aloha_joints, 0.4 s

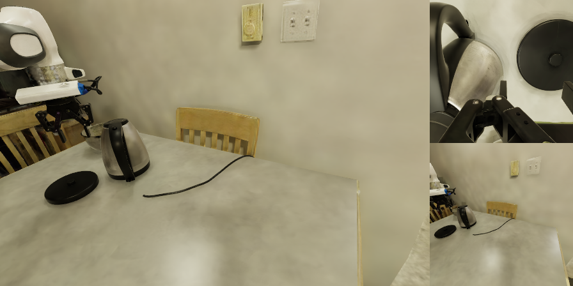R joints 21 20 1 -110 -2 132 -31, 581 231 186, 1 0 -100, -79 62 -1, 65. Camera 286 -467 444, 75 47 -46, 50 -86 -7
[0.365, 0.349, 0.017, -1.918, -0.031, 2.298, -0.542, 0.74]

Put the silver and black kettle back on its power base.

[0.307, 0.361, -0.005, -1.776, -0.016, 2.163, -0.633, 0.74]
